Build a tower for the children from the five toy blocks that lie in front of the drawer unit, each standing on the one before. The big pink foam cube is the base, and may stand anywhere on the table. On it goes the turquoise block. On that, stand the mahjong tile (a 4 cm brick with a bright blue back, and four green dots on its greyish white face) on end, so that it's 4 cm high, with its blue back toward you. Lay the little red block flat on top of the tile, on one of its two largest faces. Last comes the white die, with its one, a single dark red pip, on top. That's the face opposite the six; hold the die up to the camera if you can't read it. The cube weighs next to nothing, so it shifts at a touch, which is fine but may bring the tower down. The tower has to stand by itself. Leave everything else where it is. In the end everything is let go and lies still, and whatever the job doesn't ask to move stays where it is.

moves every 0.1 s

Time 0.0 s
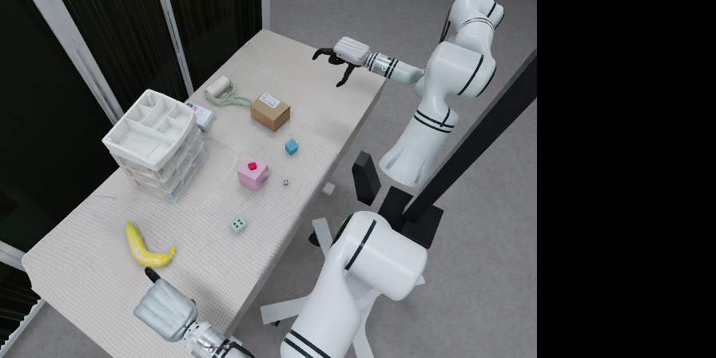C559 R547680459433573483430447548106e624611429 L443680288476581554429448547105e496611232

R492502490500497498460
R483504480500495496460
R477505473499492494460
R477506472499491493477
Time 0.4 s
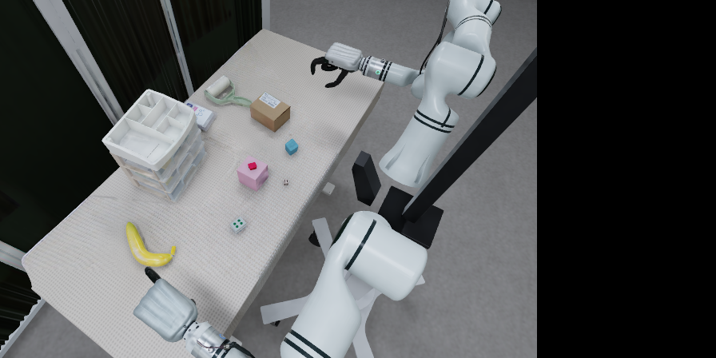C559 R540681451440577478423452542046e621609431 L443680288476581554429448547105e496611232

R480505475500492494490
R480505474500492494500
R479506474501492493500
R478505474501492494500
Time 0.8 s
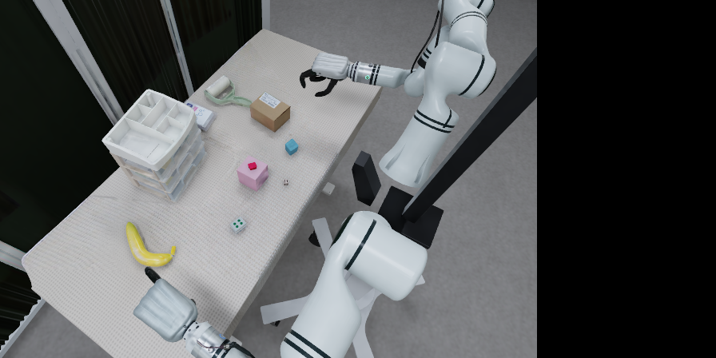C559 R532683440450582473415459532039e616607433 L443680288476581554429448547105e496611232

R478506473500491494500
R477506472501491494500
R478505473502491494500
R477504473501491494500
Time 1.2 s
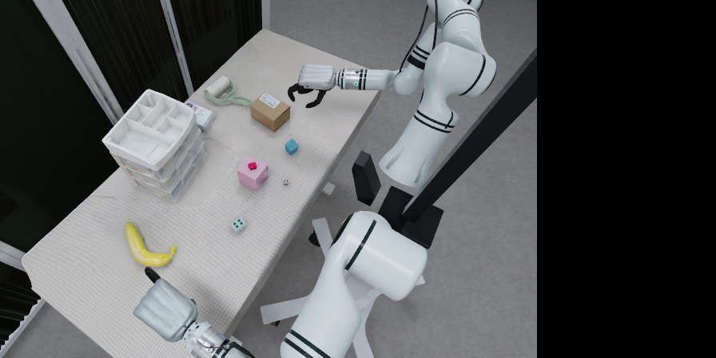C559 R523686429462587469408467520039e609606435 L443680288476581554429448547105e496611232

R476504473501491494500
R477504473502492494500
R477505472502491494500
R476505471502491495500
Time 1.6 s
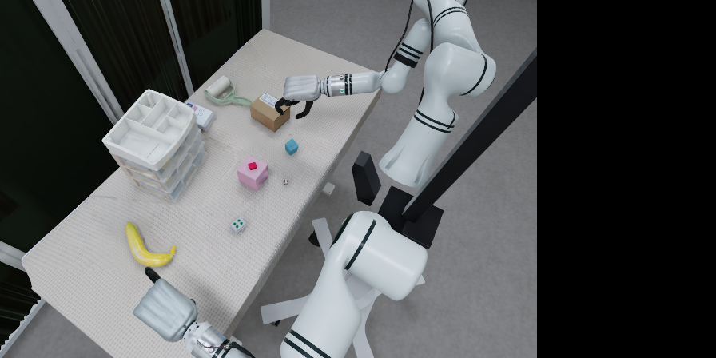C559 R514688419474591469404475507039e600605437 L443680288476581554429448547105e496611232

R477504473502491495500
R477505471502491495500
R477505471504490495500
R478505470502490495500
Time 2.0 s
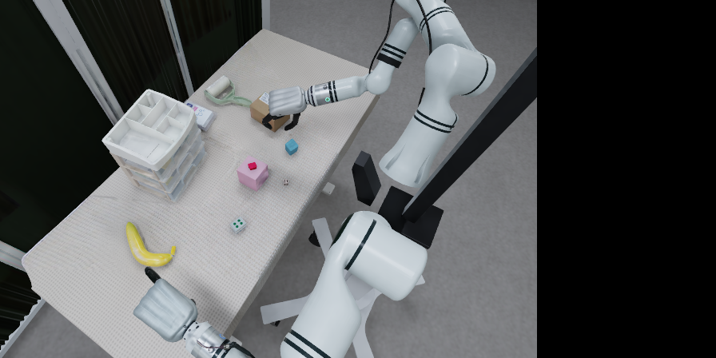C559 R506691408485594470402482492039e588605437 L443680288476581554429448547105e496611232

R477505472503491495500
R476506472504490495500
R477505471503490495500
R478506473504491495500
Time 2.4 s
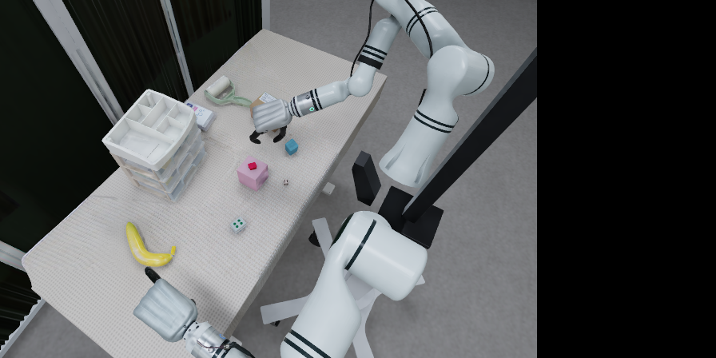C559 R497693397496597475403490479039e574603434 L443680288476581554429448547105e496611232

R479506474505491496500
R482506476504492496500
R487505483503494497500
R491507488502495498500
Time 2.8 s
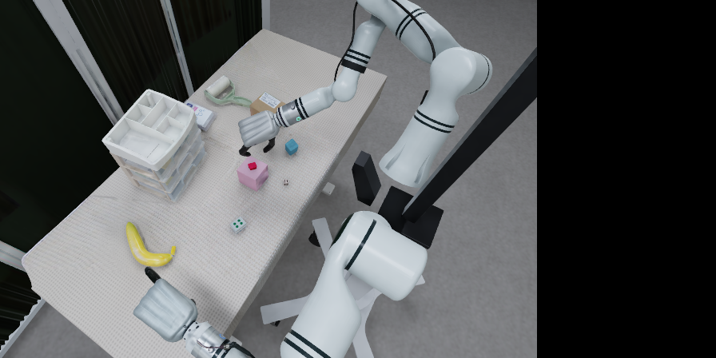C559 R490695389502598480405496469039e563602429 L443680288476581554429448547105e496611232

R493509491502496498500
R495508492502496498500
R496506493502497499500
R497506495501498499500
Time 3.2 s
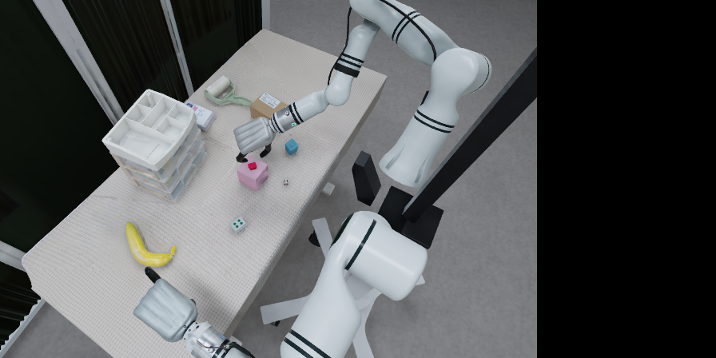C559 R488698386505598482407498464039e559603427 L443680288476581554429448547105e496611232

R497506495501498499500
R496505496501498499500
R497505495501498499500
R498504497
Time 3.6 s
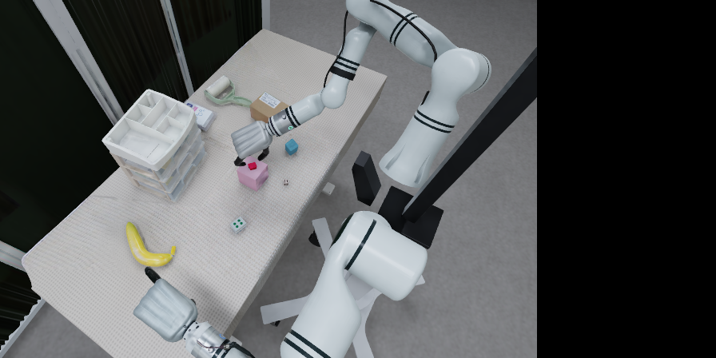C559 R486699385506598483408500462039e557604425 L443680288476581554429448547105e496611232

R499502498
hold
hold
hold
R501510501
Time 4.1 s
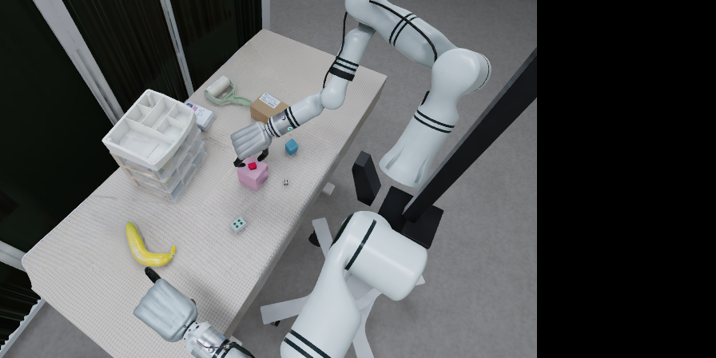C559 R486700385506598484408500462039e556605425 L443680288476581554429448547105e496611232

R501519502
R502518501
R501511500
R501504499500499500473
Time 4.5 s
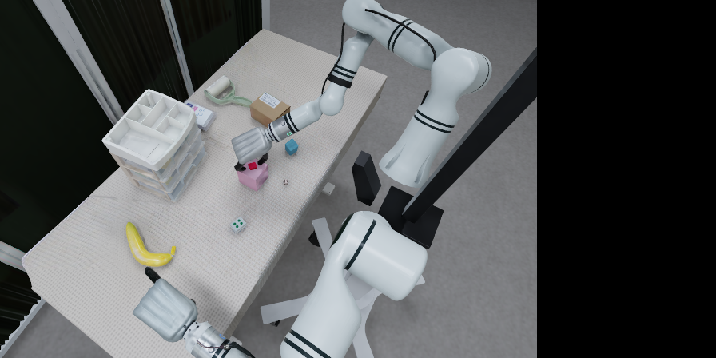C559 R486706385507598484408500461031e556610425 L443680288476581554429448547105e496611232

R501501500500499500473
R500500500500500500491
R500500501500501500495
R500500501500501500495
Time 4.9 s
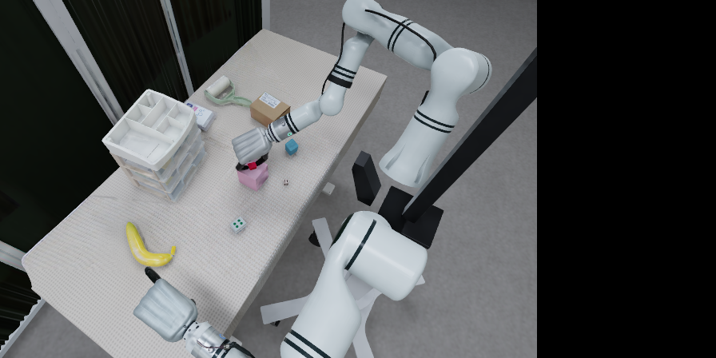C559 R486706385507598484408500461021e556610425 L443680288476581554429448547105e496611232

R500500500500500500495
R500494500500500500505
R500488500
R513485504500497500500
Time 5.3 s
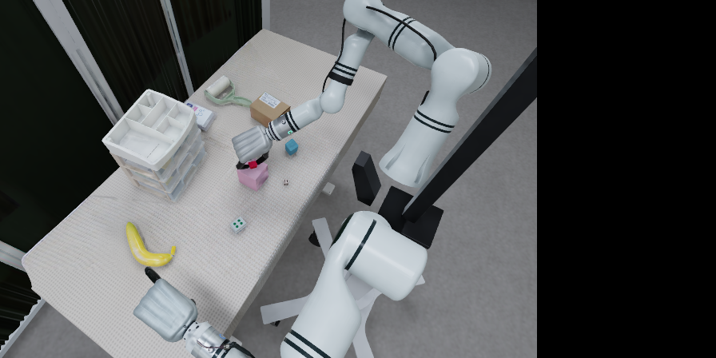C559 R487703385507598484408500460021e557607426 L443680288476581554429448547105e496611232

R526484507500493500500
R521490507500495500500
R521497508501496500500
R529501507500494500500
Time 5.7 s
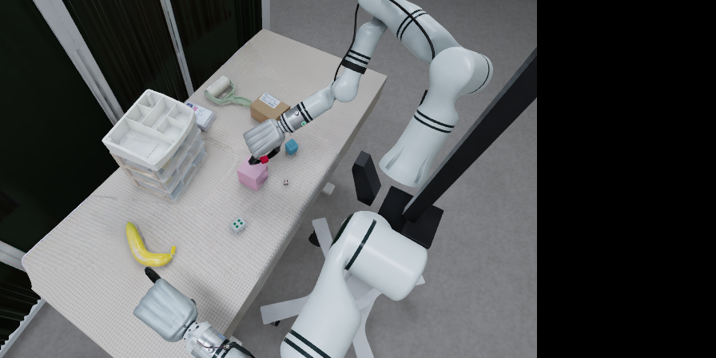C559 R497700387509598485412500453021e566603431 L443680288476581554429448547105e496611232

R536504510500494500500
R523502508500496500500
R522502507500496500500
R527503508500494501500
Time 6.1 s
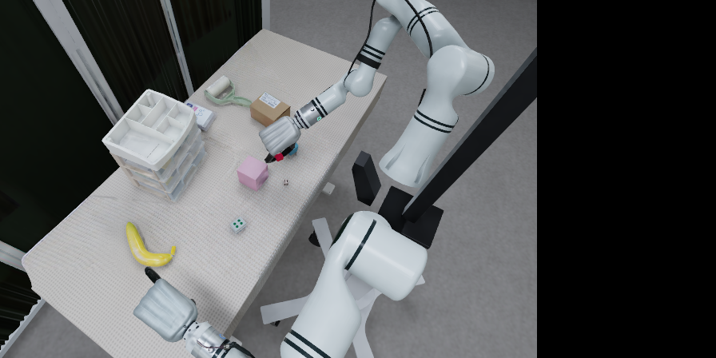C559 R508701390510598484416500446021e577604435 L443680288476581554429448547105e496611232

R535507510501493500500
R523505508502495501500
R521510508501495501500
R524514508500494501500
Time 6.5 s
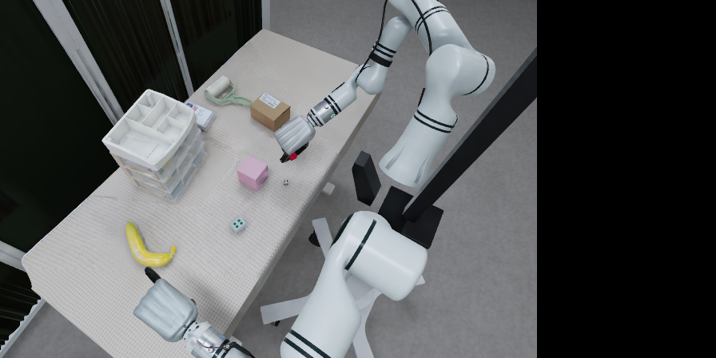C559 R519705393511598485420500440021e585605436 L443680288476581554429448547105e496611232

R528518509502493500500
R519512504500495500500
R508513501500497500500
R502515500500498501500
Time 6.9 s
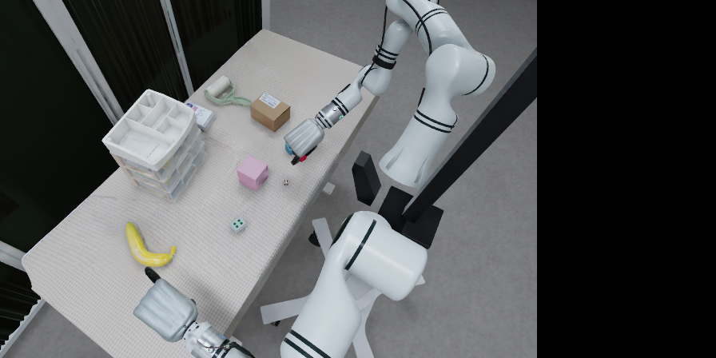C559 R525711395512598487424501435021e586607437 L443680288476581554429448547105e496611232

R501515499499498501500
R501512499499498500500
R500509499
R500507499500498500500
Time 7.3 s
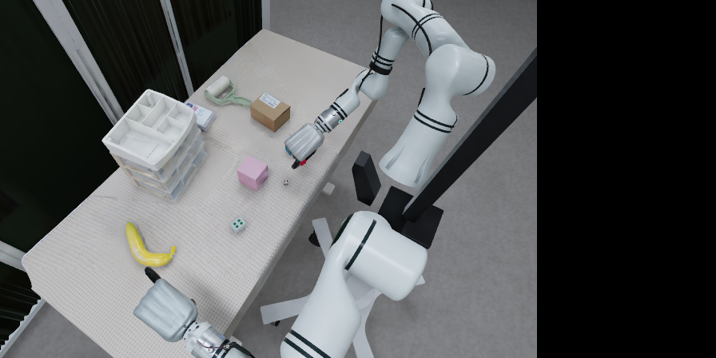C559 R526716395512598487426500433021e584611436 L443680288476581554429448547105e496611232

R500507500
R499507500
R499507499500499500500
R500505499
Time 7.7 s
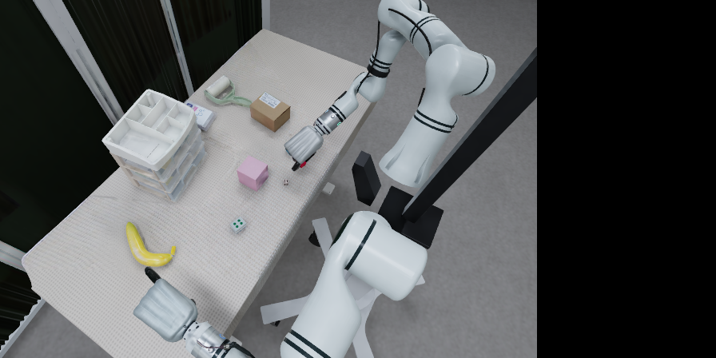C559 R526719395513598488427501432021e583614436 L443680288476581554429448547105e496611232

R500502499
hold
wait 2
R500503500
R500506501
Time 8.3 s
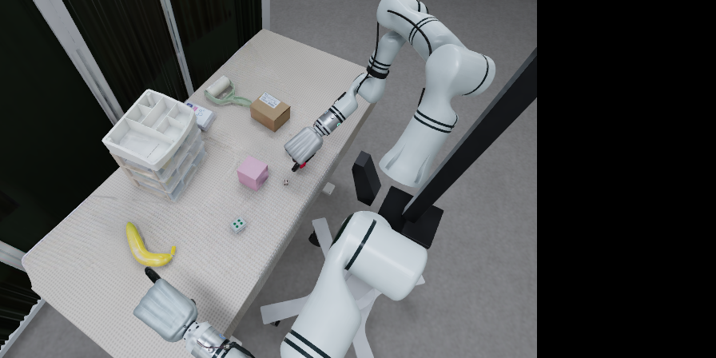C559 R526720395512598488427501432021e582615435 L443680288476581554429448547105e496611232

R501507500
R501506500
R501506500
R501506500
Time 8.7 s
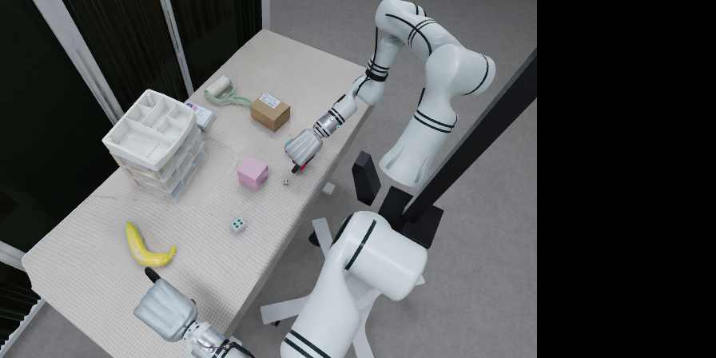C559 R526722395512598488427501432021e582617435 L443680288476581554429448547105e496611232

R501504500
R500503500
R500502500500500501527
R501501499500500501527
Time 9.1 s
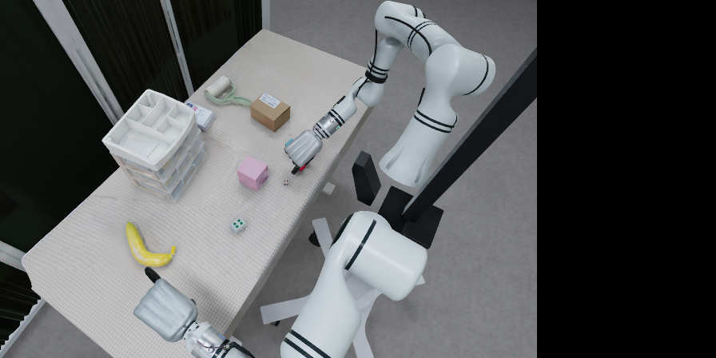C559 R526723395512599488427500431030e582618435 L443680288476581554429448547105e496611232

R501500500500500500513
R500500500499500500505
hold
hold
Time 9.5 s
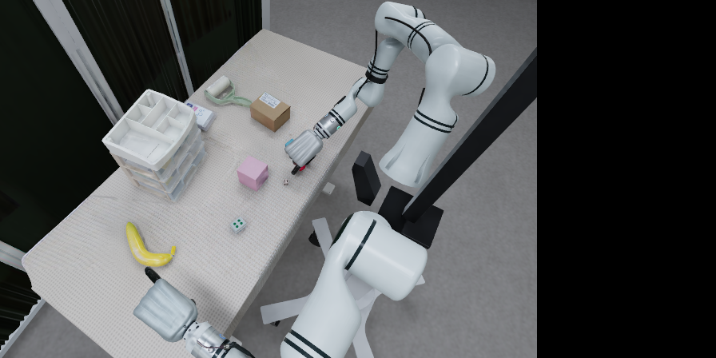C559 R526723395512598487427500432036e582618435 L443680288476581554429448547105e496611232

hold
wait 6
R500491500
R500482500
R492473512498503498500
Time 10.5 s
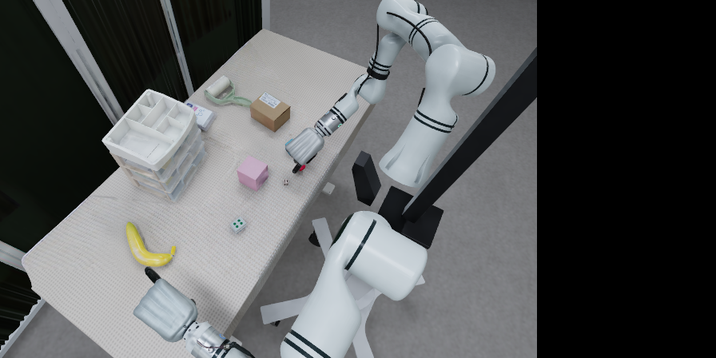C559 R526719395513598485427500432036e582614435 L443680288476581554429448547105e496611232

R485469522496505496500
R481475528497504496519
R483485527498503497519
R486490523498502498511
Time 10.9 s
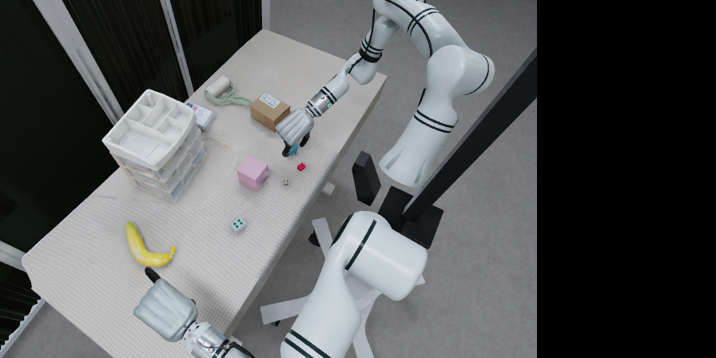C559 R520710405518596478422500437051e577605435 L443680288476581554429448547105e496611232

R489492517498501499500
R492494511
R494499509499501499500
R495503509498502498500
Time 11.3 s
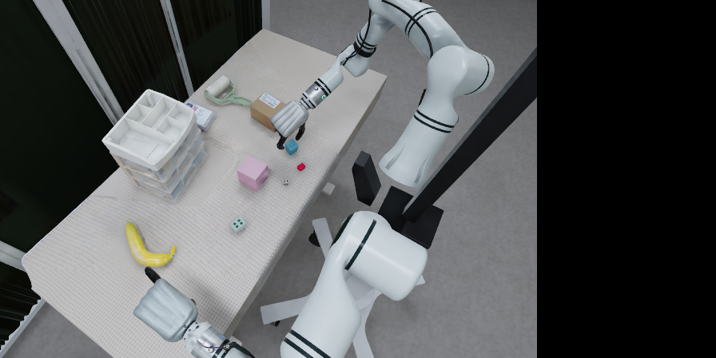C559 R516708410519595476421500439052e574604434 L443680288476581554429448547105e496611232

R495504508
R496503505499501499500
R496503505
R496503506499501499500
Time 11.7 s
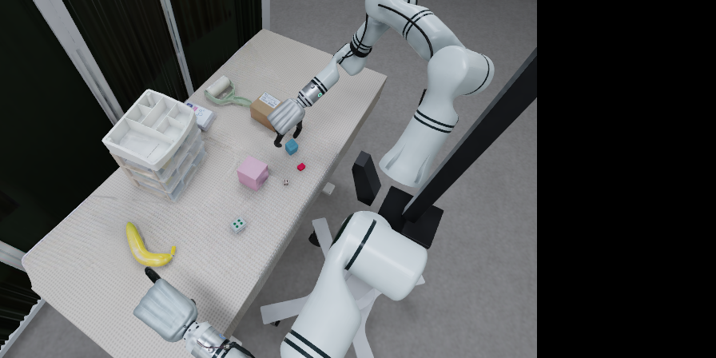C559 R514710413520594474420501440052e572606433 L443680288476581554429448547105e496611232

R496502505
R496502505
R498501502
hold
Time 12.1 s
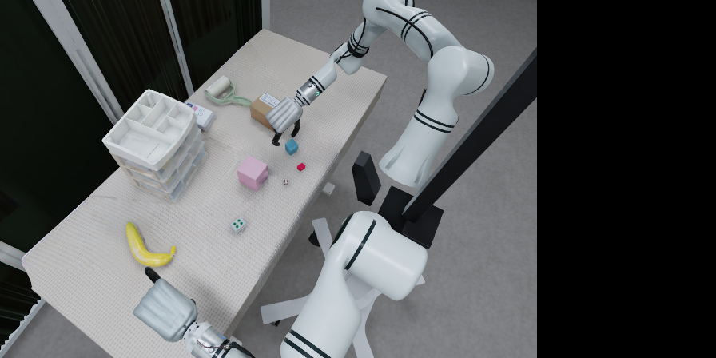C559 R513710414520594473419501441052e572607433 L443680288476581554429448547105e496611232

hold
hold
R507503500499502500500
R513506500499504500500
R514509501499505500500
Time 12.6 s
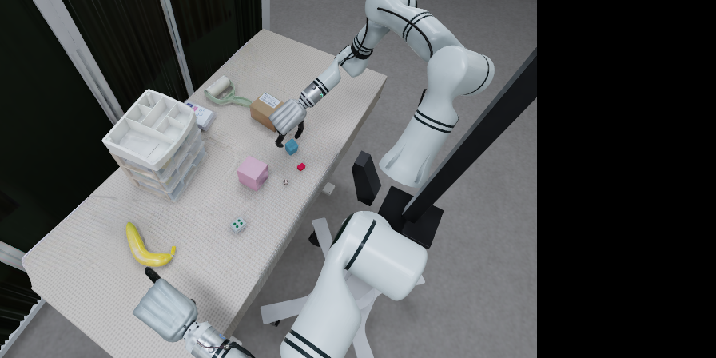C559 R517712414520594472418500443052e573609434 L443680288476581554429448547105e496611232

R509509502500504500500
R505514501
R501519499
R499517499
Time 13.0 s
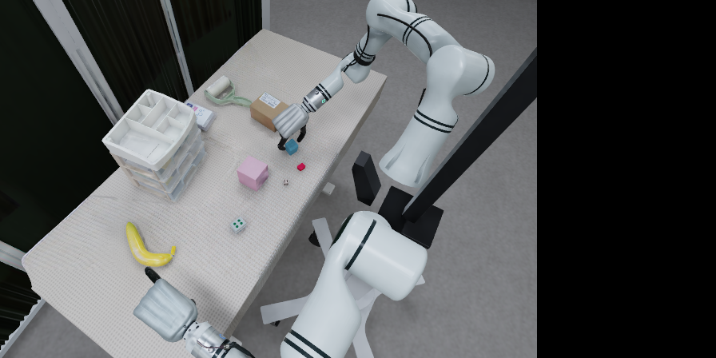C559 R518718415519594472417501445052e575613434 L443680288476581554429448547105e496611232

R500512499
R500506500499501500467
R500502500499501500467
R500500500500500500488
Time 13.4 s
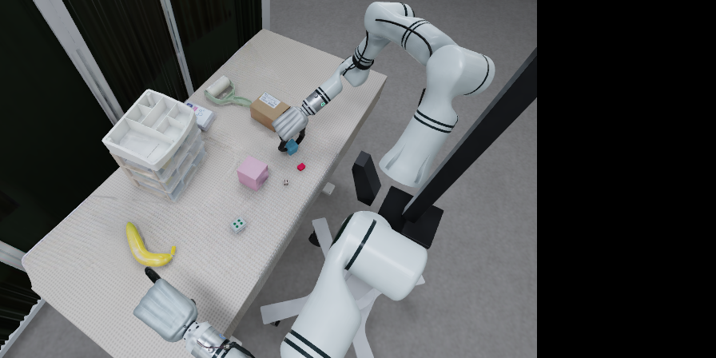C559 R518720414519594471416500445034e575616433 L443680288476581554429448547105e496611232

R501500501500500500494
R501500501500500500494
R500500501500501500494
R500494501500501500504
R500488500
R494475503500498500500
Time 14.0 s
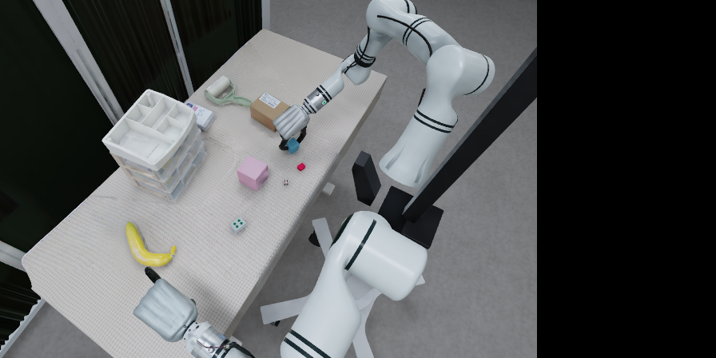C559 R519717414520594471416500445034e575612434 L443680288476581554429448547105e496611232

R489464504500495501500
R478464498501493501500
R472469488501493500500
R470477479501493501500
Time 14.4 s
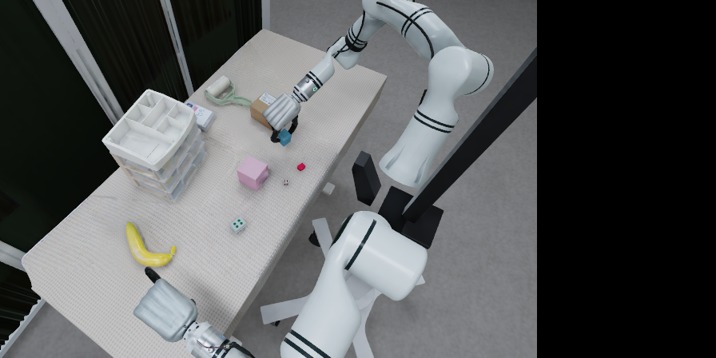C559 R510704412522594473421500439034e569602432 L443680288476581554429448547105e496611232

R473485476501494501500
R478490476500496500500
R477491475500496500500
R476492474500495500500
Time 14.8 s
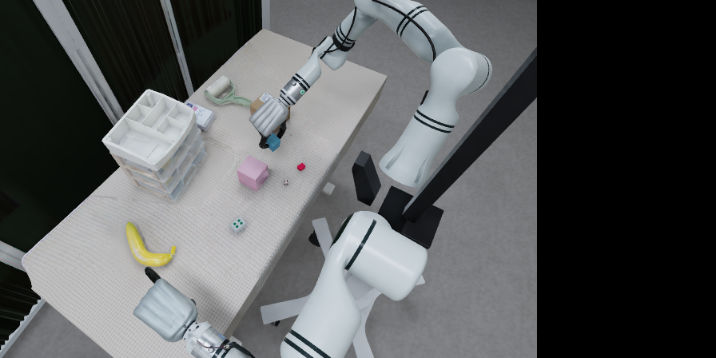C559 R501700403524594475425501434034e562599428 L443680288476581554429448547105e496611232

R478492474499495501500
R479492476500495501500
R480494478500496500500
R481494480500496501500
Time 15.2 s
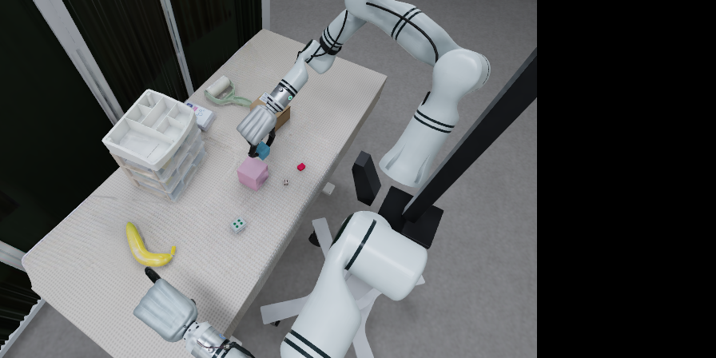C559 R493698393525594476429500429034e556598424 L443680288476581554429448547105e496611232

R486496484
R491497490
R493500491500498500500
R493502491
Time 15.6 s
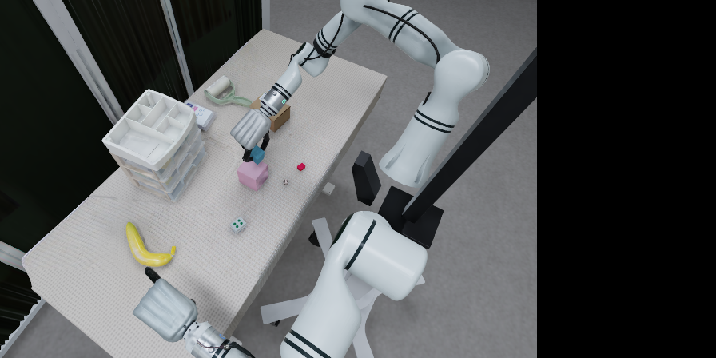C559 R489697389525594477431500428034e553598422 L443680288476581554429448547105e496611232

R494502491
R495502494500499500500
R494501494
R494502493500498500500
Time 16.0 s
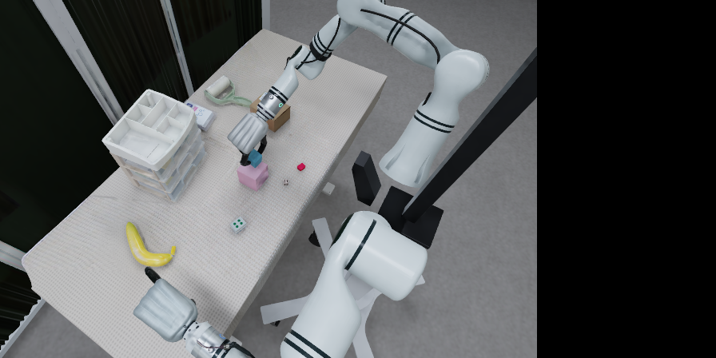C559 R487698387526594477432501427034e551599420 L443680288476581554429448547105e496611232

R494502493
R496501494
R498501497
hold
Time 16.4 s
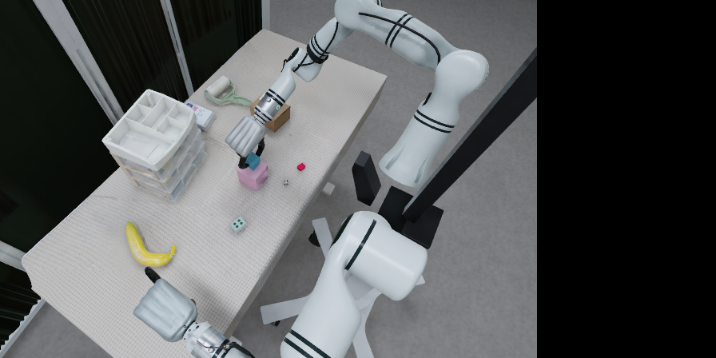C559 R486699385526594477433501426034e550601419 L443680288476581554429448547105e496611232

hold
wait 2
R500502500
R500505501
R501507501
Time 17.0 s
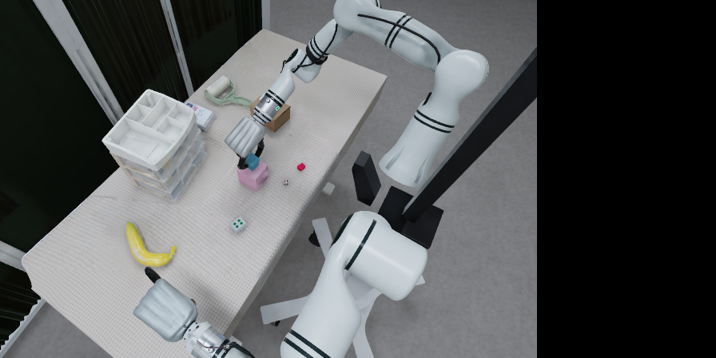C559 R486700385526594477433500426034e549602419 L443680288476581554429448547105e496611232

R502506501
R502505501
R501506501
R501506501
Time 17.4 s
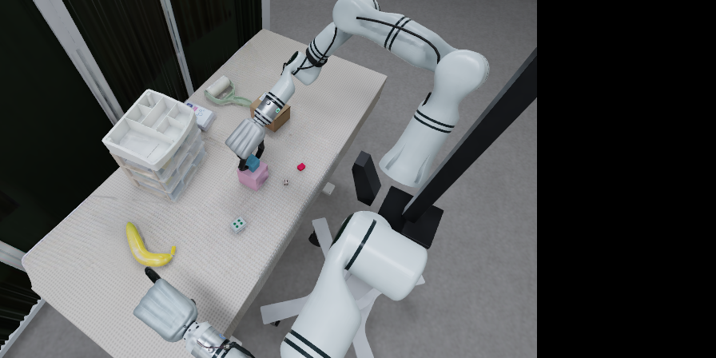C559 R486702385526594477433500426034e549603419 L443680288476581554429448547105e496611232

R501504501
R500502501500499500532
R501501501500499500532
R502501501500500500518
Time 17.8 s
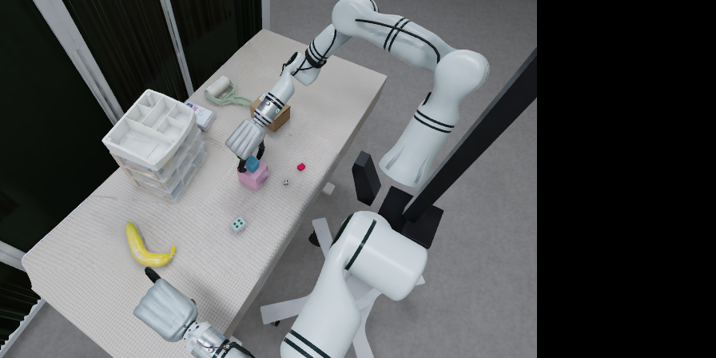C559 R486702385526594477434500425052e549604419 L443680288476581554429448547105e496611232

R501501501500500500506
hold
hold
hold
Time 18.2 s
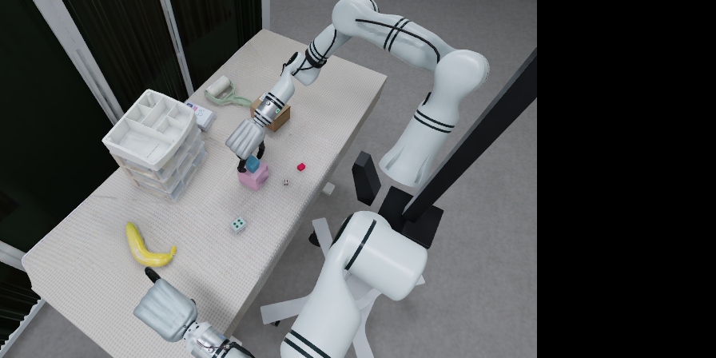C559 R486702386526594477433500425054e549604419 L443680288476581554429448547105e496611232

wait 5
R500495500
R500490500
R499483501
R499480501
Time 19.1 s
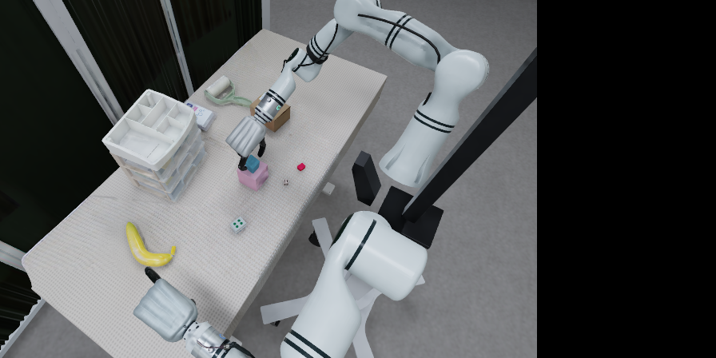C559 R487698386526594477434500425054e551601420 L443680288476581554429448547105e496611232

R506479510498507502500
R513478519496514503500
R519484528494517503500
R519489529494517503500
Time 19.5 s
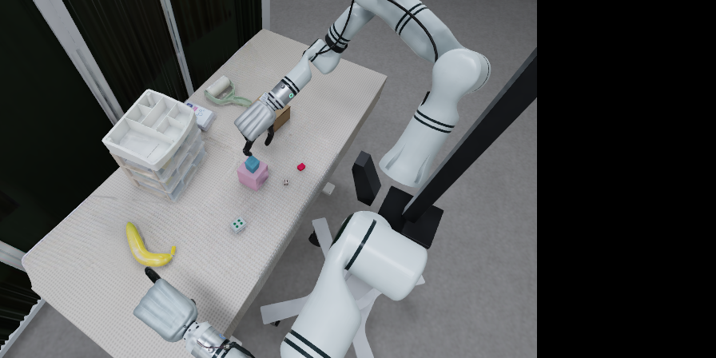C559 R493691393518593468422493438054e561595427 L443680288476581554429448547105e496611232

R516494521495512502500
R515493521496512503500
R518492524496514505500
R516495522496513503500
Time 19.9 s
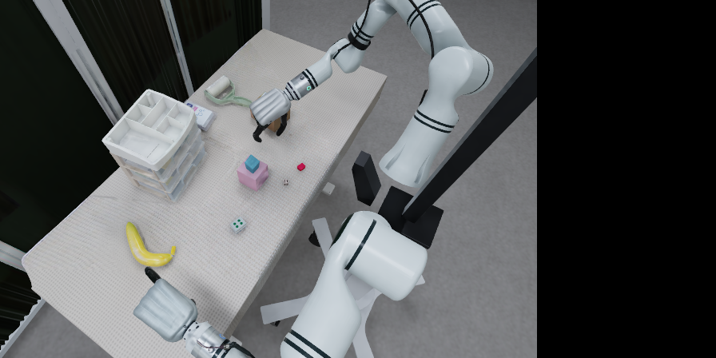C559 R500690402507592461413487453054e574595433 L443680288476581554429448547105e496611232

R516495522495512503500 L505504510498500499460
R519492524495513505500 L509508519496501498460
R517495523497512504500 L510506519498501497475
R515495520497512504500 L511508521496501496492
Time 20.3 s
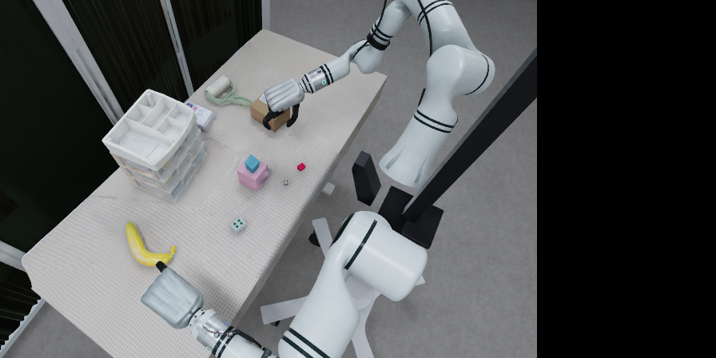C559 R508688411496590456407480469054e585596436 L446683294478584549429452551057e495611233

R516493521497512505500 L514511528494502496500
R518495524497512504500 L516511531495502495500
R517495523497512504500 L516511530495501495500
R518495523498513505500 L516511531494502496500
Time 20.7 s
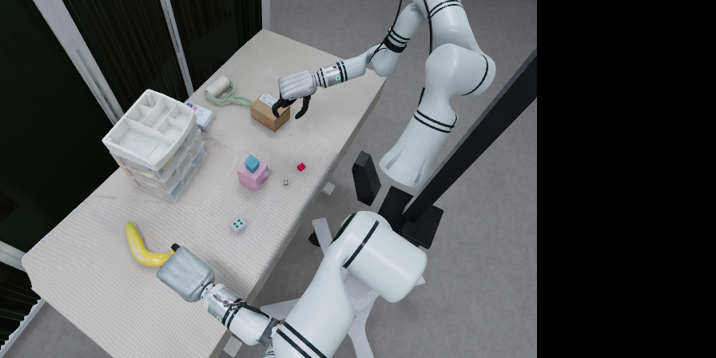C559 R515686419483587454405473486054e594598436 L452688305483590541428461557055e492613236

R518495524498513505500 L516511532495502496500
R518494524498512505500 L516511532495502496500
R518494524499512505500 L517511533494502495500
R517495524499512505500 L517510533494502495500
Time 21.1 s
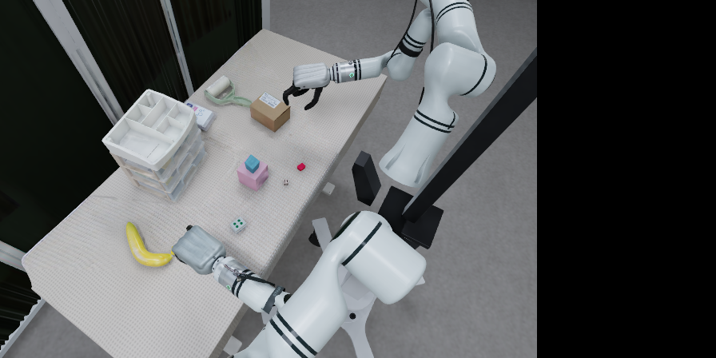C559 R522685429469584456406467503054e603600436 L458692317488594531428470563055e488619241

R518495523498513505500 L517510533495502496500
R518495524499513506500 L517511533494502496500
R518495523499512506500 L516511532494502496500
R518495524500512505500 L516510533495503496500
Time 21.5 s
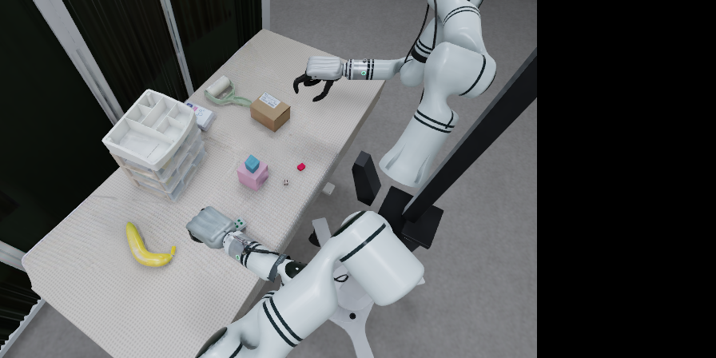C559 R530683438456581461410460519054e611604435 L464697329493598521429480568055e483627251

R518495525500513505500 L516512532494503497500
R518495524500512506500 L516511532494502497500
R518495524501512506500 L516512532494502497500
R518495523501512505500 L514512530494502497500
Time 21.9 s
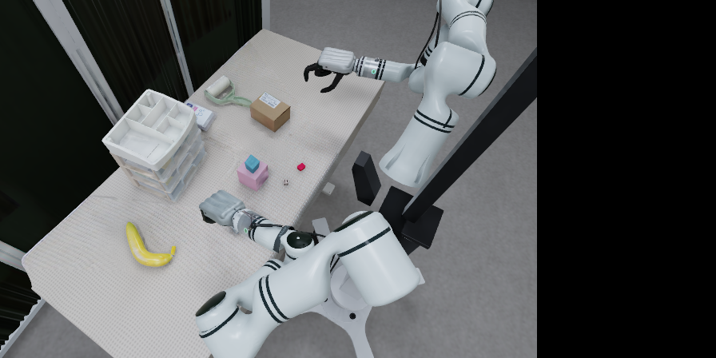C559 R537682447444577470418454534054e617607433 L470702342497599511432490572055e480635265

R516496521501511504500 L511511526494502498500
R511497516501507503500 L507507519496502499500
R509497513500506503500 L506508513497501499500
R508497512500505503500 L505509509497501499500
